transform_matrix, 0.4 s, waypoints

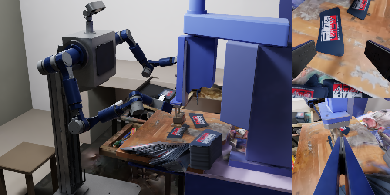R 496 -92 181, 31 82 -49, 93 -36 -2, 0. L 517 321 75, 25 -67 -70, -94 -35 -1, 86. Camera 949 -1676 846, -32 88 -34, 94 34 0
right matrix: 0.189 0.933 0.306 0.496 0.453 -0.359 0.816 -0.092 0.871 -0.016 -0.491 0.181; gripper: 0.000
left matrix: 0.234 -0.938 0.254 0.517 -0.662 -0.345 -0.665 0.321 0.712 -0.013 -0.702 0.075; gripper: 0.086

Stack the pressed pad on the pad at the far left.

right matrix: 0.192 0.930 0.314 0.494 0.467 -0.368 0.804 -0.097 0.863 -0.008 -0.505 0.183
left matrix: 0.233 -0.940 0.250 0.516 -0.664 -0.342 -0.666 0.319 0.711 -0.011 -0.703 0.072
